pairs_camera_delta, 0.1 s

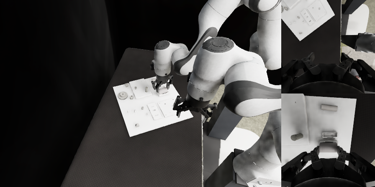R 137 -29 1136, 9 63 77, 94 -31 14, 55. L 192 92 696, 1 65 76, 97 19 -17, 85. Camera 890, 0 -66 -75

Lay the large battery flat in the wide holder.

R: position x=+0 y=+0 z=+0 rotation rx=-1.5 ry=-3.4 rz=+3.0 grip=-40
